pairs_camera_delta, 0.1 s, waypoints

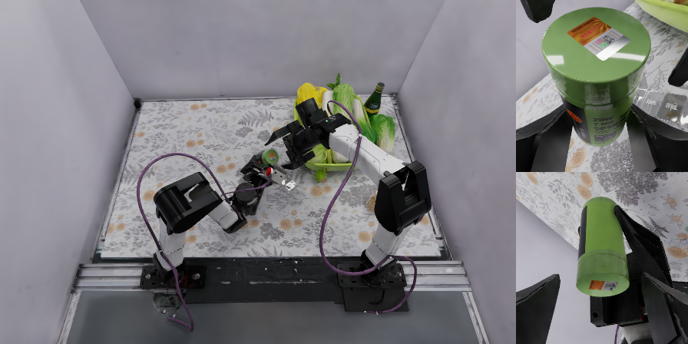R 56 -56 929, -50 20 84, 47 88 7, 75. L 10 -36 991, 32 -84 44, 81 48 33, 49. Camera 943, -3 -52 -85

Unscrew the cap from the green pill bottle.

R: position x=-5 y=+5 z=+5 rotation rx=-0.8 ry=-0.2 rz=-1.1 grip=+1 | L: rotation rx=-0.1 ry=+0.0 rz=+0.1 grip=-43
